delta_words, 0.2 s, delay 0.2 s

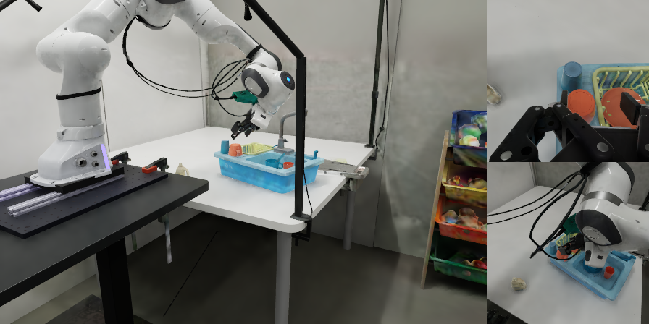R -15 285 1378, -48 66 58, 75 -3 66, 68. Camera 468, 0 28 96, 100 0 0

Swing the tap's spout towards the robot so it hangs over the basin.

R right 50 up 58 away 13 tipnear 16 ccw 18 tipright 17 close 3
